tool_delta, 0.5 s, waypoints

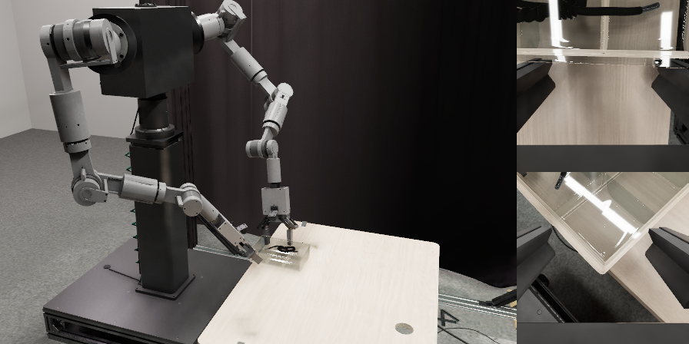R -13 833 1455, 58 77 25, 40 0 -92, 69. L 73 841 1547, 7 96 -27, -93 16 34, 73. Camera 860, 0 34 94, 100 0 0

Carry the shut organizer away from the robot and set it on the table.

R502498501501500499501 L502500500499502501501
